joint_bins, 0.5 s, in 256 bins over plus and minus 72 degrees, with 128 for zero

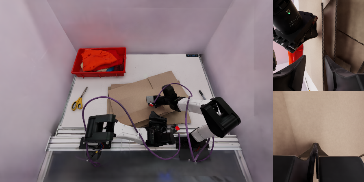R joints 31 88 33 13 -36 -61, 269 -52 44, 20 81 -55, 89 9 45, 0. L joints -91 109 64 -13 -63 20, 148 -67 96, 88 -26 -39, -43 -14 -89, 40. Camera -122 25 855, 51 2 -86, 0 -100 -2

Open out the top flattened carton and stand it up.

128 128 128 128 128 128 0 129 133 135 128 129 130 125
